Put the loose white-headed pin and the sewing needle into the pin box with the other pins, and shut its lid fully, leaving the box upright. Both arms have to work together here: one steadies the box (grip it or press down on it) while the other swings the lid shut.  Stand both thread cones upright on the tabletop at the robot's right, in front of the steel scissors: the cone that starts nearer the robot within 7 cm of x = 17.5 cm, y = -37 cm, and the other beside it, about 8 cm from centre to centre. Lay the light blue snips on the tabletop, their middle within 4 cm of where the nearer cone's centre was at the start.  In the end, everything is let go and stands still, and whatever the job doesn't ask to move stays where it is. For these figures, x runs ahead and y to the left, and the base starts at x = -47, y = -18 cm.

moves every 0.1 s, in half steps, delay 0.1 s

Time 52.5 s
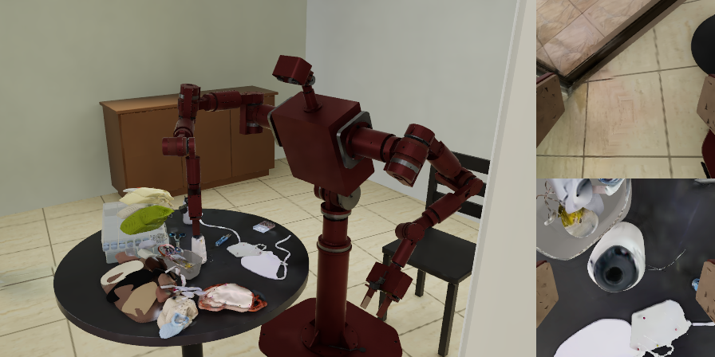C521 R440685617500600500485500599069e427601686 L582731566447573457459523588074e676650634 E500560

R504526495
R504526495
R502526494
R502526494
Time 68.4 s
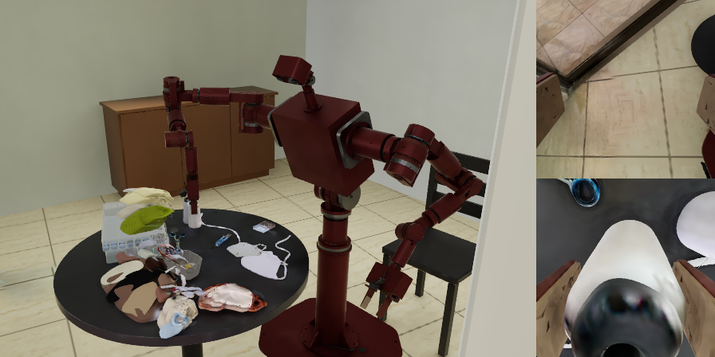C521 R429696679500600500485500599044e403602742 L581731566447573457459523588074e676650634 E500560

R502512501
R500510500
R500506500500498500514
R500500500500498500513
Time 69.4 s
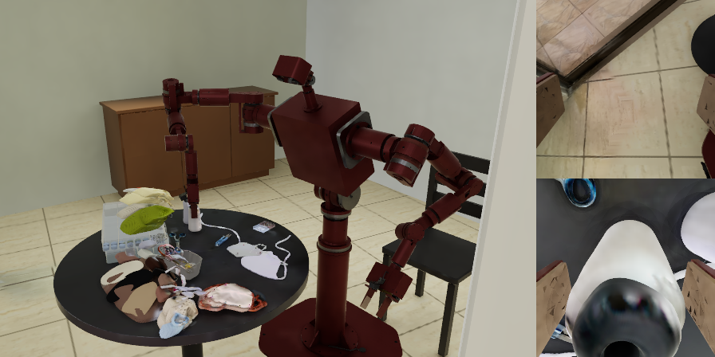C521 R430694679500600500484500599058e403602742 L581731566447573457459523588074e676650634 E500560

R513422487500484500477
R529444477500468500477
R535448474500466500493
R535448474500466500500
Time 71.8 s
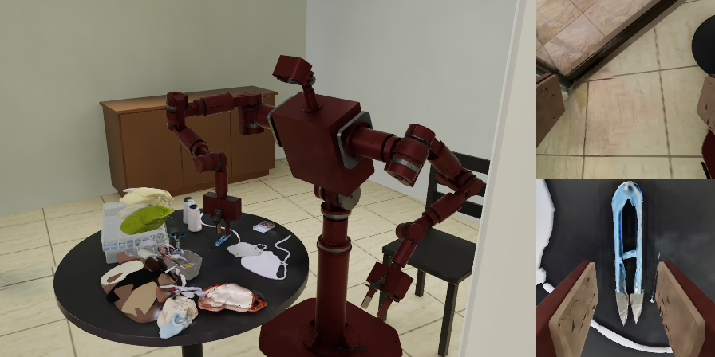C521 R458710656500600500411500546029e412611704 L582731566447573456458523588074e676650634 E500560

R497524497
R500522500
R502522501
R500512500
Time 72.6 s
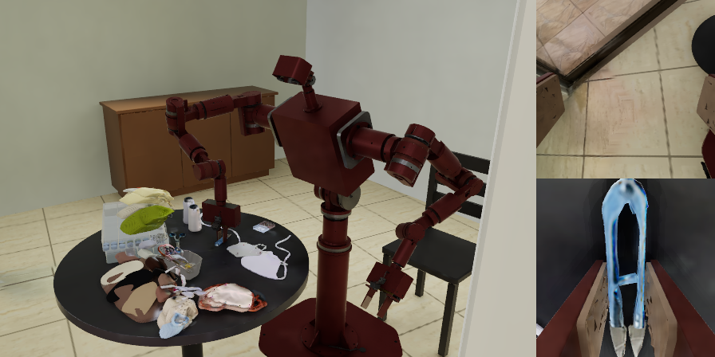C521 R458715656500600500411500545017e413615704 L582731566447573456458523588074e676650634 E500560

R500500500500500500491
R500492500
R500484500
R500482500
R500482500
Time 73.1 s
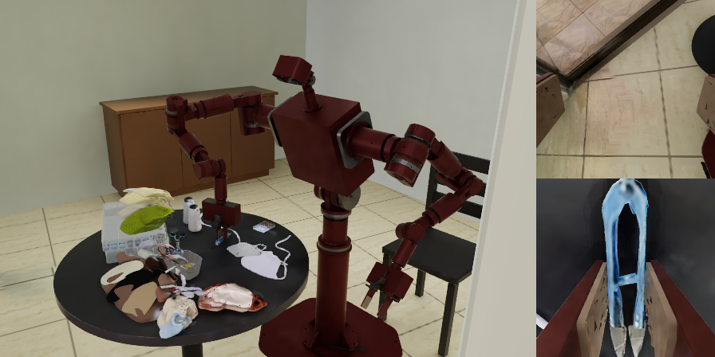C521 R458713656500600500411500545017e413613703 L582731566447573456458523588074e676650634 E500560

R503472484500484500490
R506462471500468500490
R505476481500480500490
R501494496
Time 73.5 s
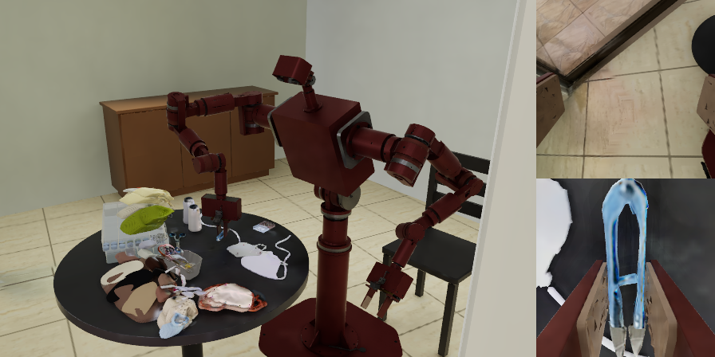C521 R459707652500600500405500532017e414610702 L582731566447573456458523588074e676650634 E500560

hold
hold
R501502493e502502494
R501504474500494500490e511504481
R501506452500486503490e521508466
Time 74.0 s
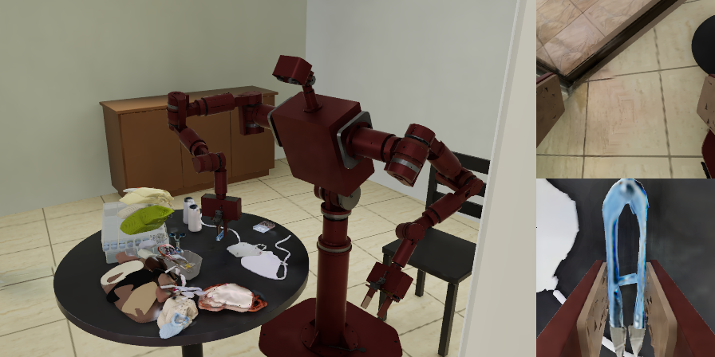C521 R458707650499600500404499529017e416610699 L582731566447573456459523588074e676650634 E500560

R505510431500482503490e533514452
R508512418500478500490e542516444
R514510412500476500490e550516440
R520508410500476500490e558518437
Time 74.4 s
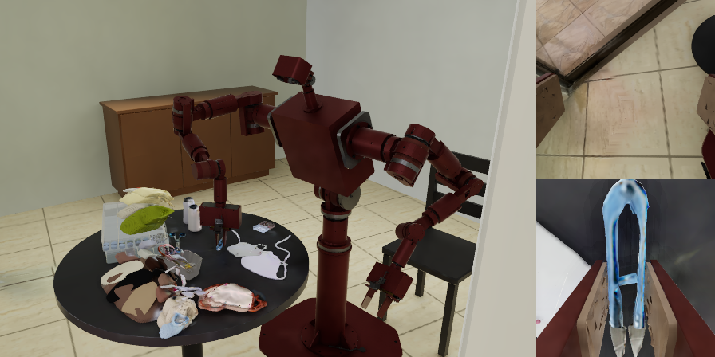C521 R459710632498600500401498513017e424613689 L582731566447573457459523588074e676650634 E500560

R527508415500474500490e561518439
R531506422500474500490e563516443
R532504433501478498490e561514452
R529504446501482498490e552512463
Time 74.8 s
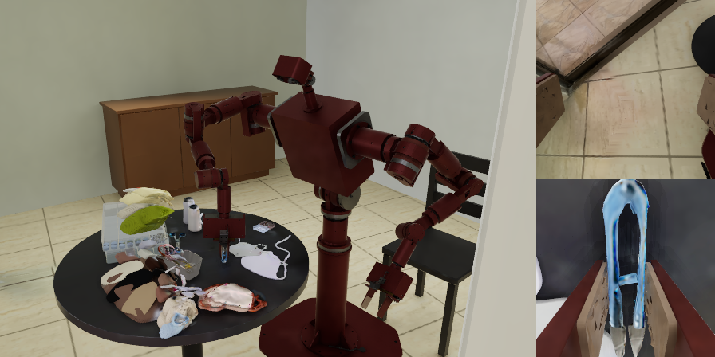C521 R465711615498600500400498493017e436616677 L582731566447573457459523588074e676650634 E500560

R524502462500486497490e539508475
R515500479500492497490e522504487
R505500494e509502495
hold
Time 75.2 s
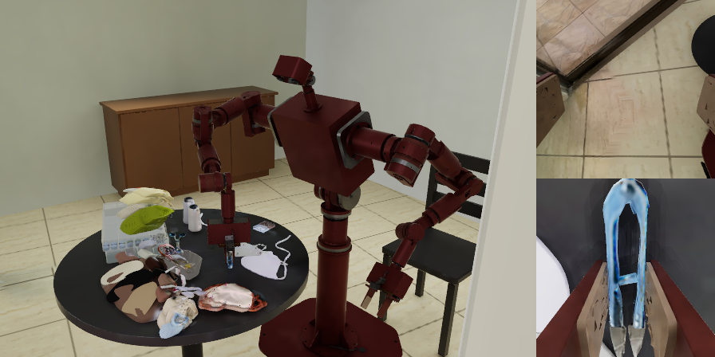C521 R468711610500600500401500486017e442618673 L582731566447573457459523588074e676650634 E500560

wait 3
R498512499
R500522497500502503490
R500518500
R500510500
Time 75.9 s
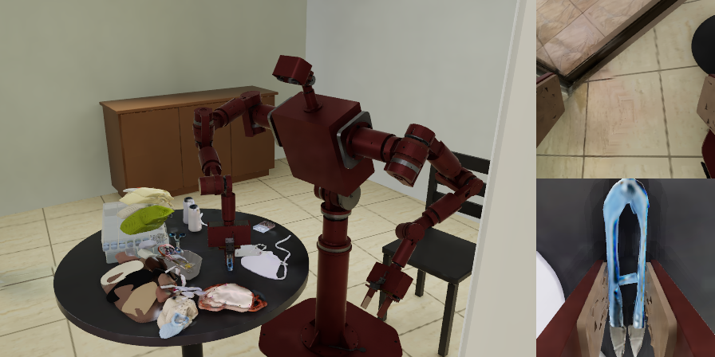C521 R469714610499600500401499487017e443620673 L582731566447573457459523588074e676650634 E500560

R500508500e499520504
R500504500500500500514e496518505
R500500500498500499514
hold
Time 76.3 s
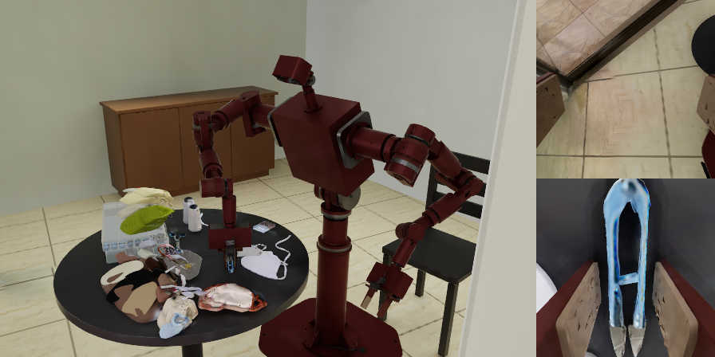C521 R469715610499600500401499487030e443622673 L582731566447573457459523588074e676650634 E500560

hold
hold
hold
R500484500
R500468500
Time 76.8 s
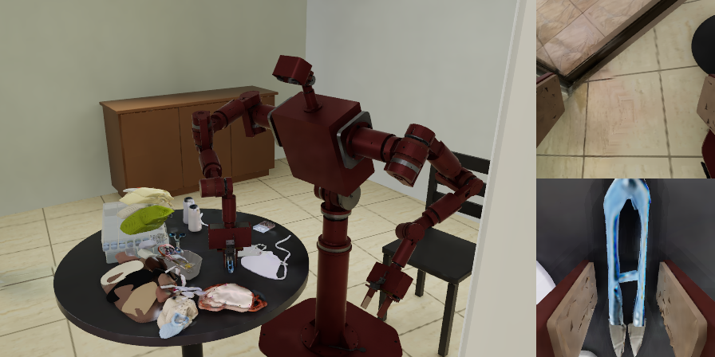C521 R469714610499600500401499487030e442621674 L582731566447573457459523588074e676650634 E500560

R496462515500516500526
R491460529500532500526
R493476518500518500500
R497494503
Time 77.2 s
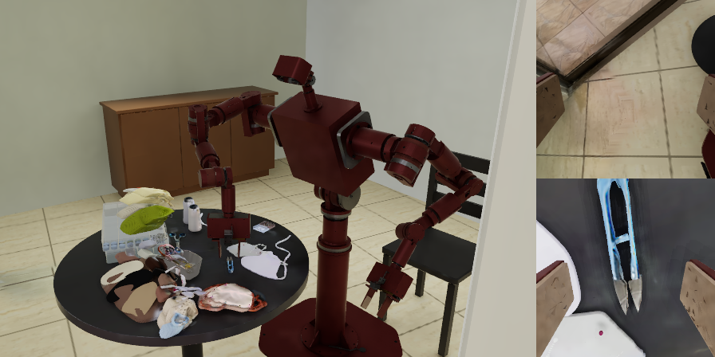C521 R467707613499600500400499501056e438617675 L582731566447573456459523588074e676650634 E500560

Re499510502
hold
hold
hold
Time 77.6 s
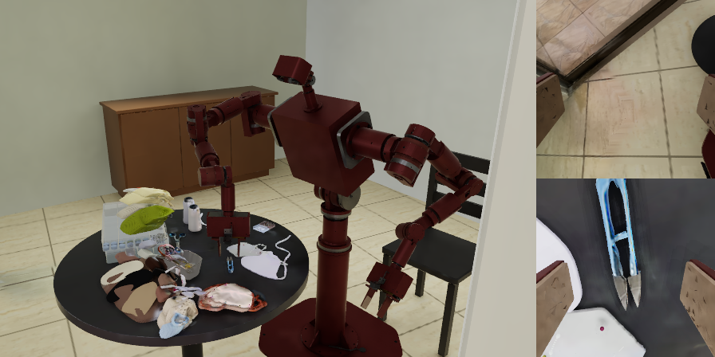C521 R468707613499600500400499501056e437618676 L582731566447573456459523588074e676650634 E500560

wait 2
R496500505500502500500e497502503
R486504517500508503500e484500513
R472510534499516504500e468498526
R462514552497520503500e451496540
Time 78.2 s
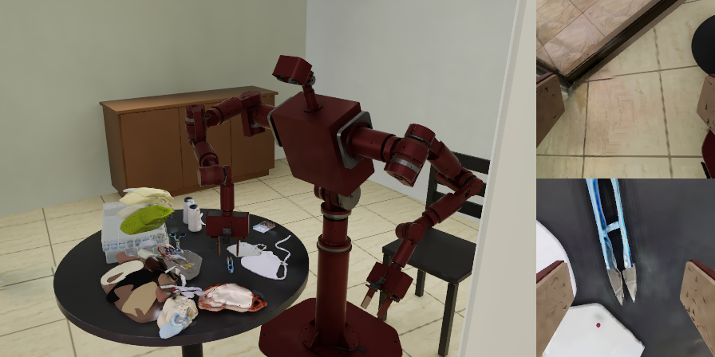C521 R465708618498600500400498508056e433617680 L582731566447573456459523588074e676650634 E500560

R458516569497524503500e442492553
R461516584497530503500e439492561
R464516595499530502500e441492568
R471514603500530500500e442490572
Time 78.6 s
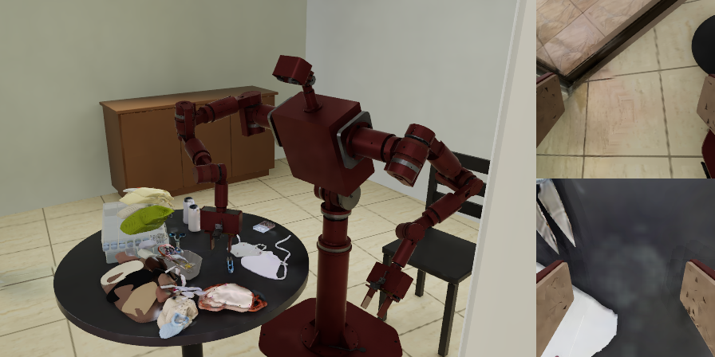C521 R458711635496600499404497529056e422616691 L582731566447573456458523588074e676650634 E500560

R482512605500530497500e450488573
R492508600501526496500e458490569
R498504590501522496500e465492560
R502502567501518496500e477492546
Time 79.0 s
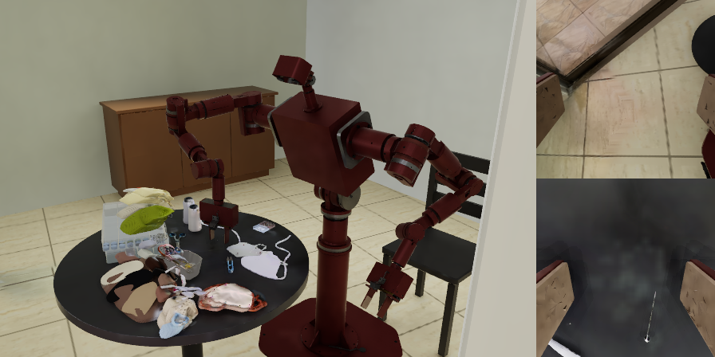C521 R456713657499600500413499549056e413614704 L582731566447573456458523588074e676650634 E500560

R502502538501510498500e488496527
R500500513e497500510
hold
hold
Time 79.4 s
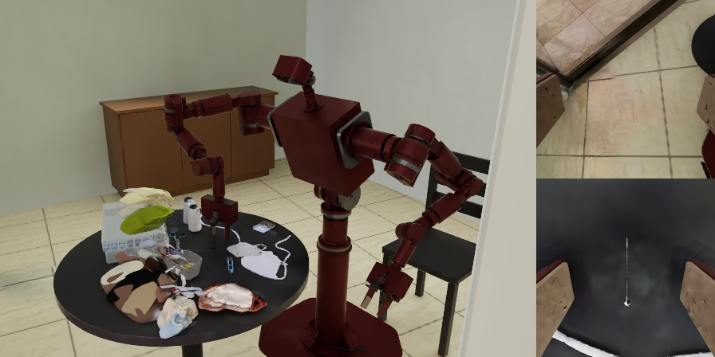C521 R456713662500600501415499553056e410613709 L582731566447573456459523588074e676650634 E500560

hold
hold
R500502500498502499466
R502504501498502499466
R502504501500502500491
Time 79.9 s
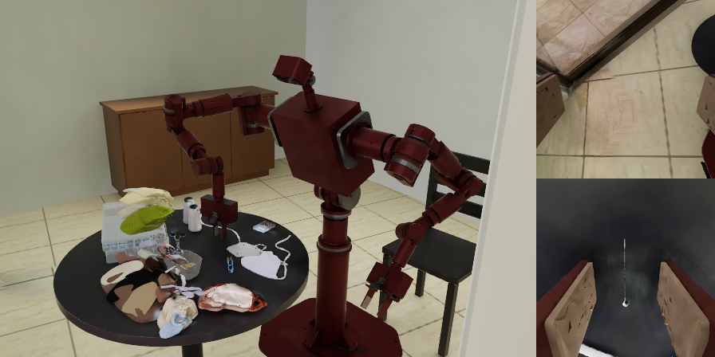C521 R455714662500600500415500553025e410613709 L582731566447573456459523588074e676650634 E500560

R502504501
R502506501
R500504500
R500504500
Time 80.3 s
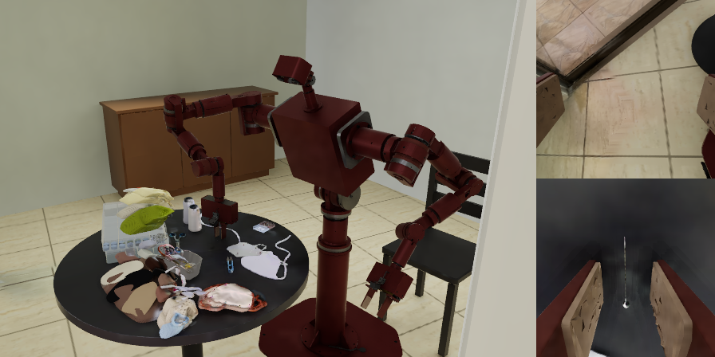C521 R456714662500600500416500554024e410614709 L582731566447573456459523588074e676650634 E500560

R500504500
R500504500
R500506500
R500506500
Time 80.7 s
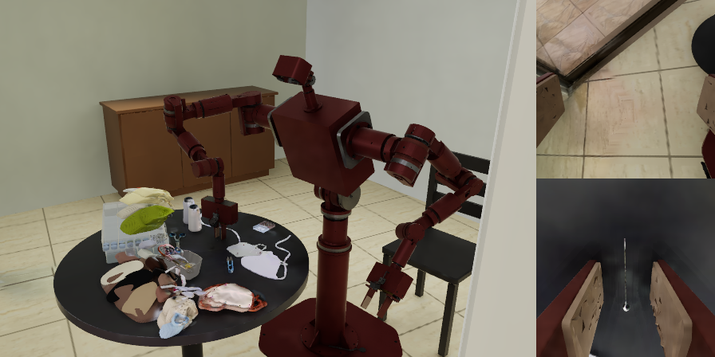C521 R456715662500600500416500554024e410615709 L582731566447573456459523588074e676650634 E500560

R500504500
R500504500
R502506501
R500500500
R500500500
hold
R500500500
R500498500
hold
R499500502500500500477
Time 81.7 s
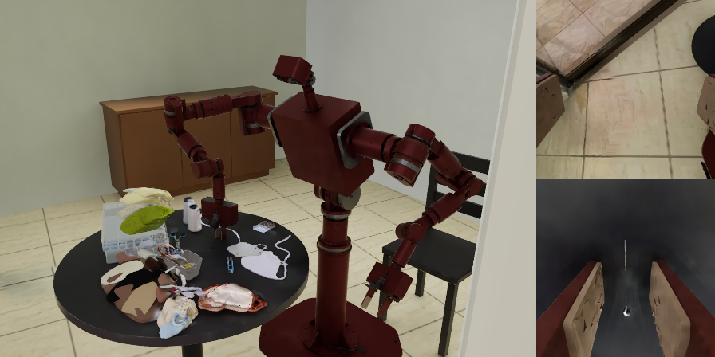C521 R456716662500600500416500554023e410615709 L582731566447573456459523588074e676650634 E500560

R499500502500500500477
hold
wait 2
R502486501
R502472501
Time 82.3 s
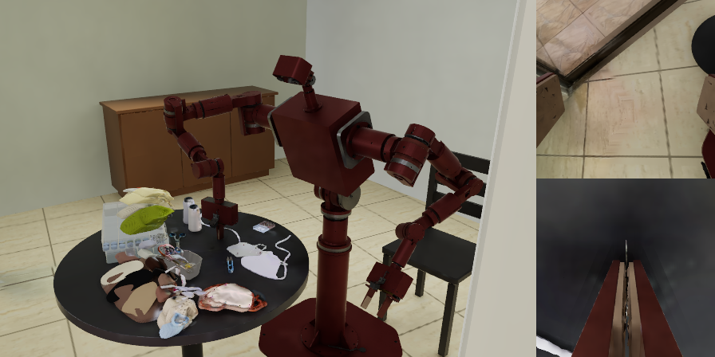C521 R456715663500600500415500553000e410614709 L582731566447573456459523588074e676650634 E500560

R515460489500516500500
R529454478500532500500
R518474484500518500500
R504494495
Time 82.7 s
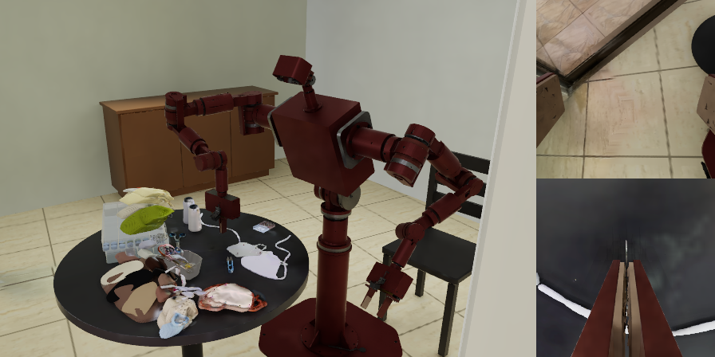C521 R460707659500600500424500565000e411611707 L582731566447573456459523588074e676650634 E500560

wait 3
R501500498e501500498
R506500492500508500500e505500491
R514502483500516500500e511502478
R523502475500522500500e517504467
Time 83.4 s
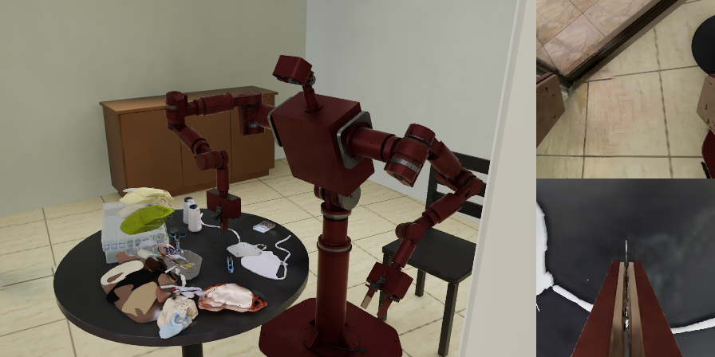C521 R461707658499600500428500570000e413610704 L582731566447573456459523588074e676650634 E500560

R531502469500528500500e523504460
R535502464500532500500e529504453
R541502461500534500500e534504450
R549502460500538500500e539504447
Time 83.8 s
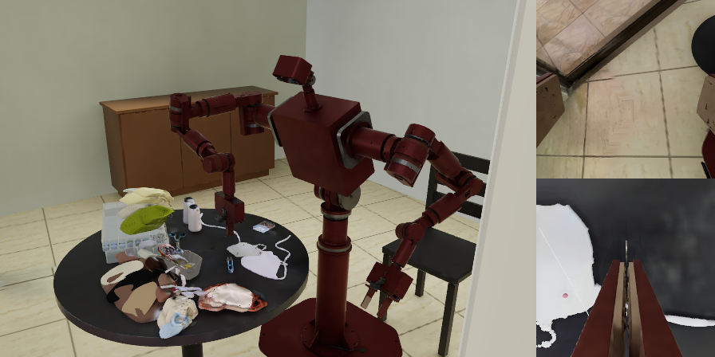C521 R468707650499600500449500586000e419611695 L582731566447573456459523588074e676650634 E500560

R555502460500540500500e543504445
R556500461500538500500e546504448
R558500462500538500500e547504450
R558500465500538500500e547504453
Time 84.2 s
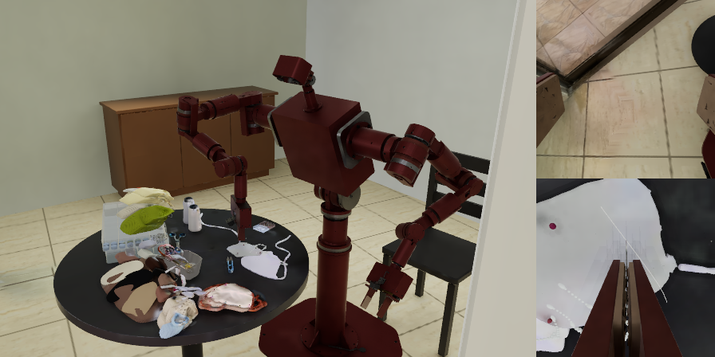C521 R480708641499600500479500598000e428612684 L582731566447573456459523588074e676650634 E500560

R557498469500536500500e547504459
R553498474500532500500e544502463
R548498477500528500500e538502470
R540498484500524500500e532502477
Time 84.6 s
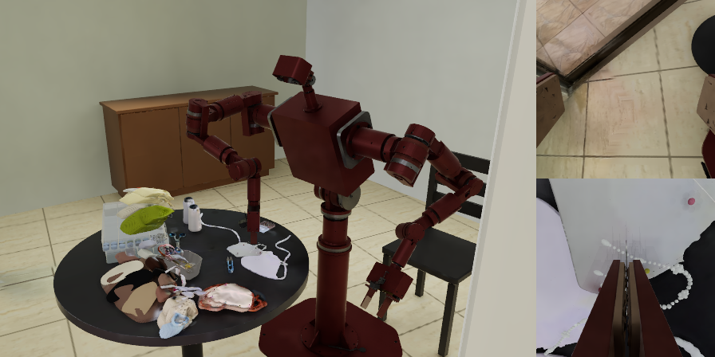C521 R491707635499600500505500600000e437612676 L582731566447573456459523588074e676650634 E500560

R530500489500516500500e523500485
R518500494500508500500e513500490
R507500498e503500497
hold
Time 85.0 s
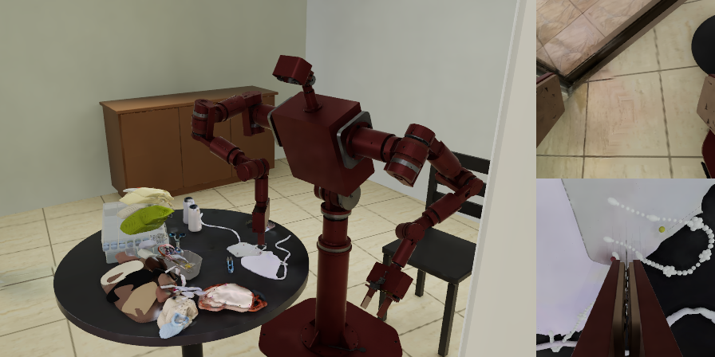C521 R495707634499600500513500599000e441612674 L582731566447573456459523588074e676650634 E500560

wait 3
B497499494
B493498488
B489496483
B487495481
B485495480
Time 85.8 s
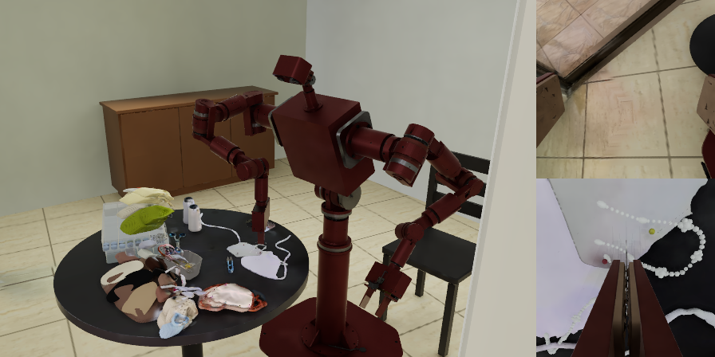C521 R495707637499600500515500599000e442612678 L580731567446573458461523589074e676650633 E500560

B485495480
B485495480
B485495480
B485495480
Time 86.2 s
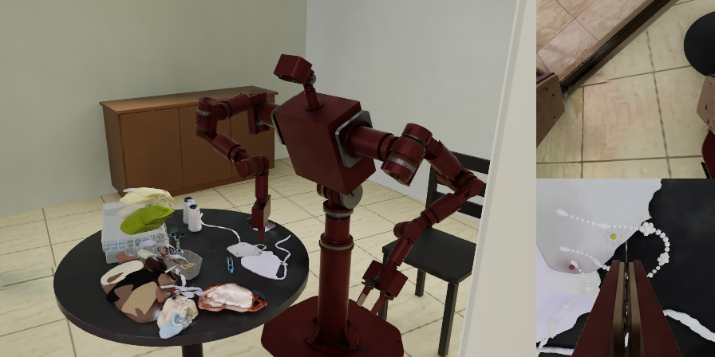C521 R495707643499600500519500598000e444612686 L578731570445573460464523591074e676650632 E500560

B485495480
B485495479
B485494479
B485494479
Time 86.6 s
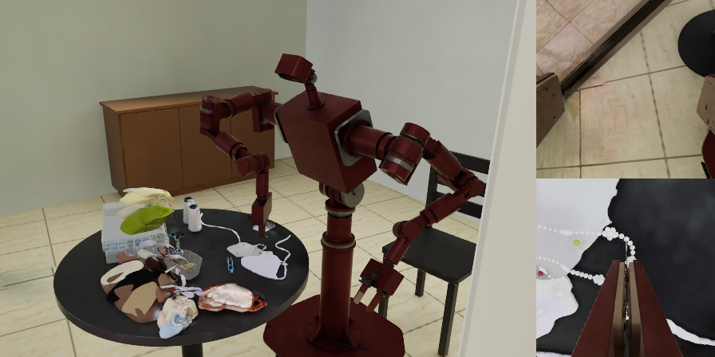C521 R496707649499600500523500597000e446612695 L575731574443573462468523592074e676650632 E500560

B485494480
B485495480
B485495480
B485495480
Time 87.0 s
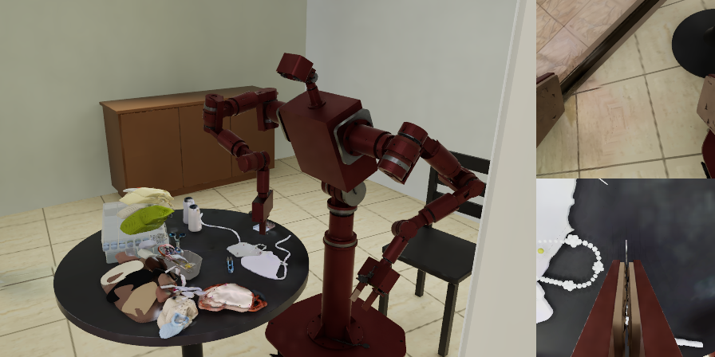C521 R497707656499600500527500596000e449612703 L573731577442573464471523593074e675650631 E500560

B485495480
B485494480
B485494479
B485494479
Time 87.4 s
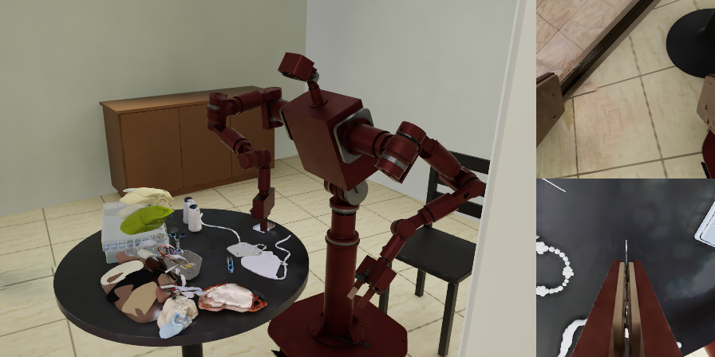C521 R498707662499600500531500595000e452612711 L571731580440573467475523594074e675650630 E500560

B485495479
B485495479
B486495480
B486494480
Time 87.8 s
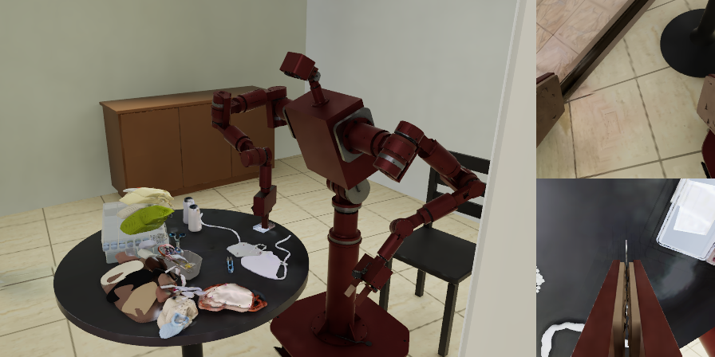C521 R499707669499600500535500594000e455612720 L569731584439573469479523595074e675650629 E500560

B486494480
B485494480
B485494480
B485494480
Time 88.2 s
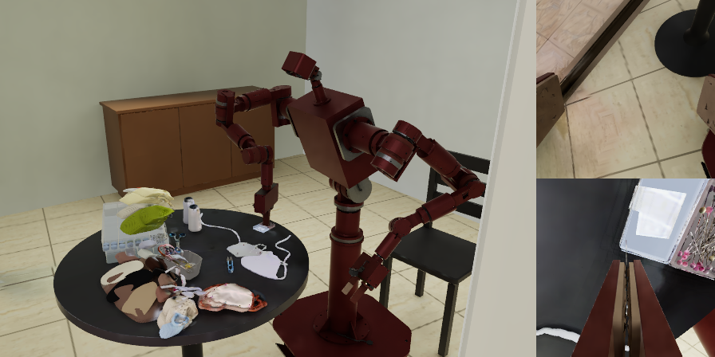C521 R500707675499600500538500592000e458612727 L567731587438573472483523596074e675650629 E500560

B485495479
B485495479
B485495479
B485494480
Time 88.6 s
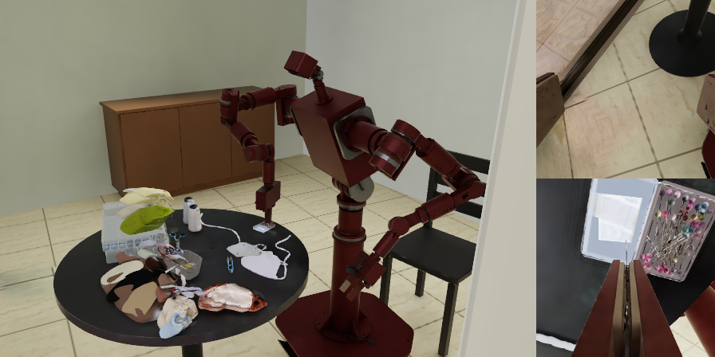C521 R502707681499600500542500591000e462612735 L565731591437573474487523596074e675650628 E500560

B485494480
B485494480
B485494480
B486494479
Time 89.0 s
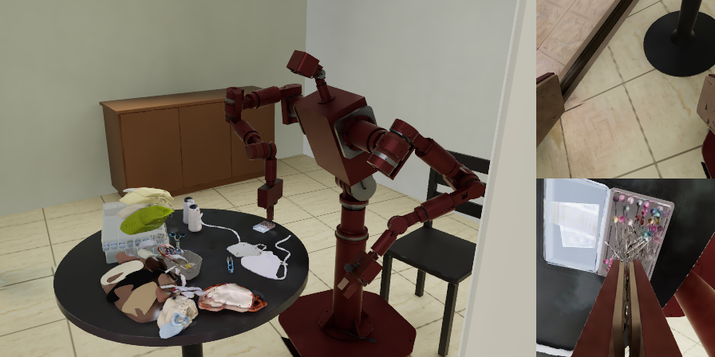C521 R504707687499600500546500589000e466612743 L563731595436573477490523597074e674650627 E500560

B486494480
B490496485
B493497491
hold
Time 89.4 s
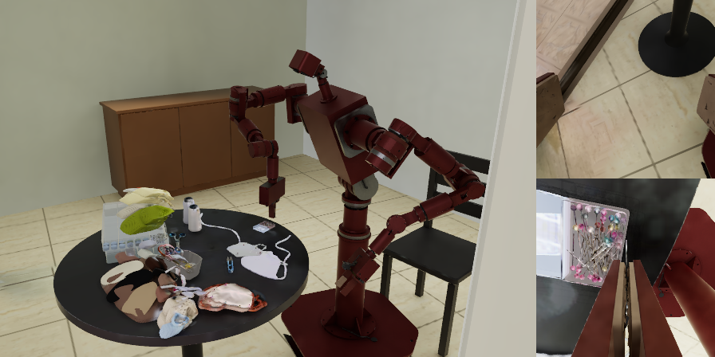C521 R506707692499600500548500587000e470612749 L562731598435573479494523597074e674650627 E500560

hold
hold
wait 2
R491508495
R485516489
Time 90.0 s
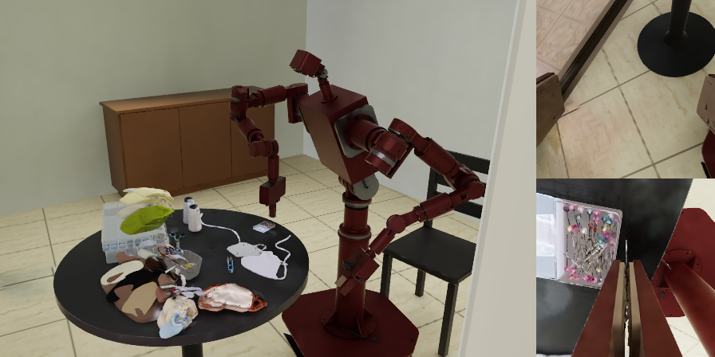C521 R505707692499600500549500587000e470613750 L562731598435573479494523597074e674650627 E500560

R485518489
R485518489499500497500e497536508
R488514492e497538509
R494512498
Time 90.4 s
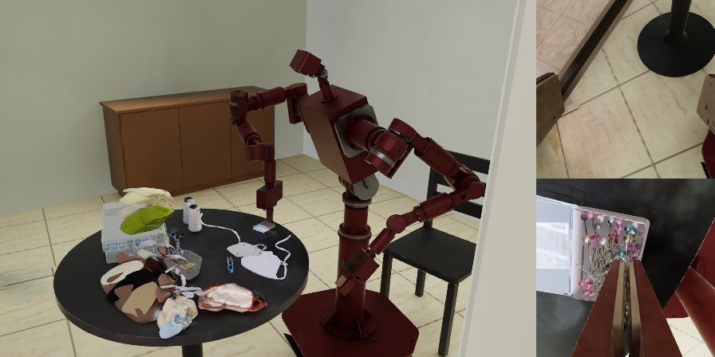C521 R503711690500600500549500587000e470618750 L562731598435573479494523597074e674650627 E500560

R500512500
R500506500500500500514
R500502500500500500509
Re499510502
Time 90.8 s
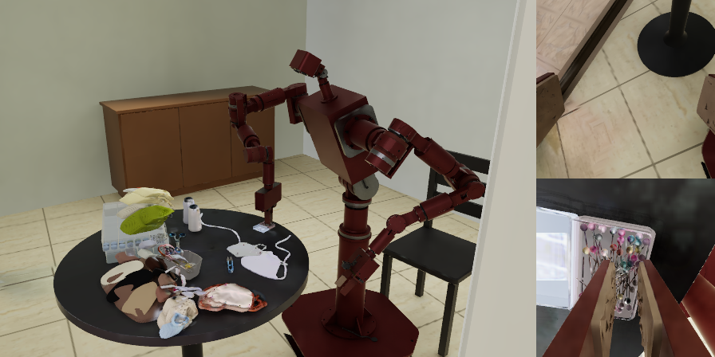C521 R502712690500600500549500587010e470620751 L562731598435573479494523597074e674650627 E500560

Re499510502
hold
hold
hold
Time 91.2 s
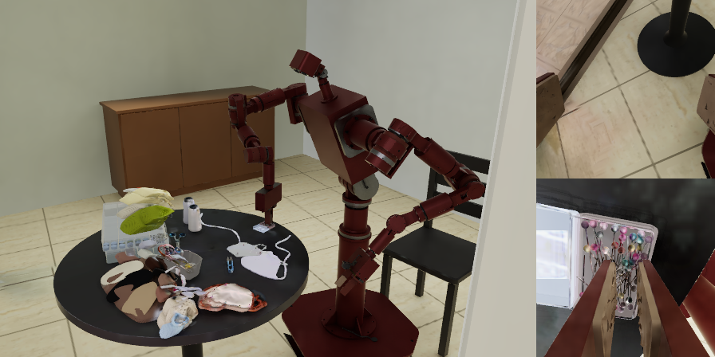C521 R502713690500600500549500587009e470620751 L562731598435573479494523597074e674650627 E500560

R500486500
R500472500
R502448501499488510540
R501430503496476520540
R501424504494472523538e504454493
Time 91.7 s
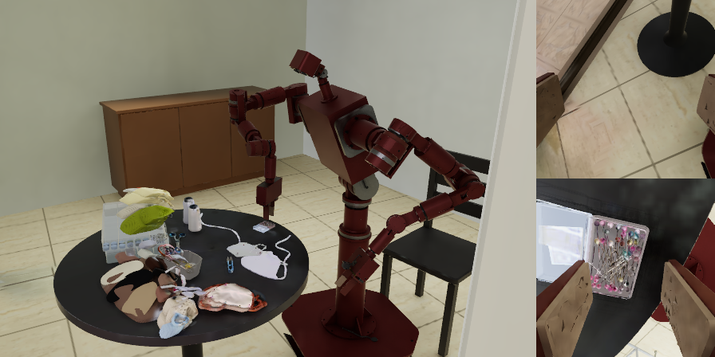C521 R503702690493600498540504591050e470613750 L562731598435573479494523597074e674650627 E500560

R501424504496472524525e507458492
R503424503496474524505
R503422503494474523500
R499456502496484513500
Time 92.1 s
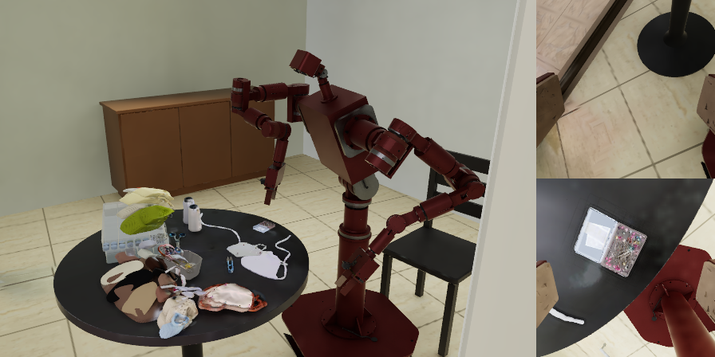C521 R503685692476597492519513597074e472603748 L562731598435573479494523597074e674650627 E500560

R498490499
hold
hold
R497504501e500504500
R488514504503496505500e498510499
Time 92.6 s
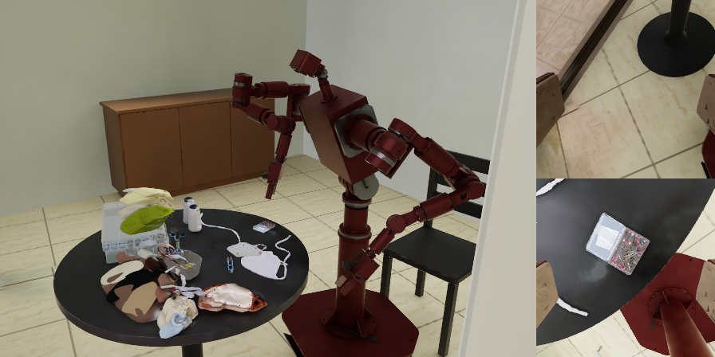C521 R503684692475596491517514598074e473600748 L562731598435573479494523597074e674650627 E500560

R479524508503490511500e499520497
R471534511503484518500e496528499
R465540511503480522500e496536499
R465544511503476524500e496542501
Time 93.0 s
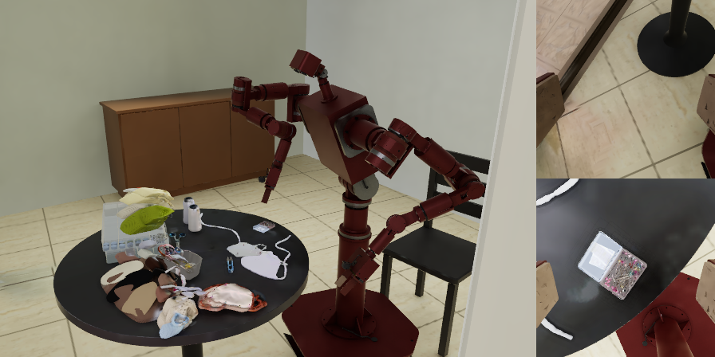C521 R496691694464593489504513599074e472605748 L562731598435573479494523597074e674650627 E500560

R465546511502472526500e497546501
R468546508501468528500e497550501
R475544504501466528500e502556501
R485538501501464530500e504558501
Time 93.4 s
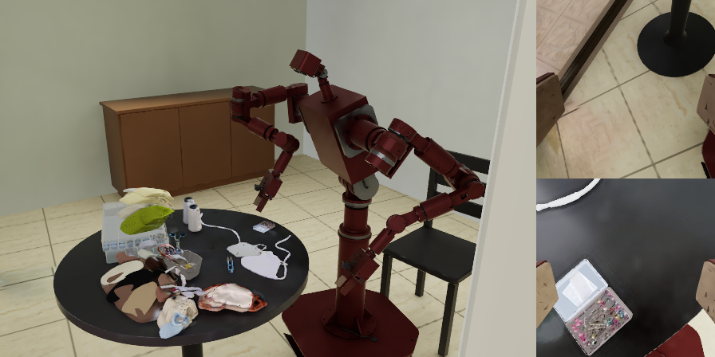C521 R489701695448583480477509597074e472616748 L562731598435573479494523597074e674650627 E500560

R497532497499464529500e506558502
R506528494496464526500e507558504
R518522491494464523500e507556504
R527516490493464521500e509552503
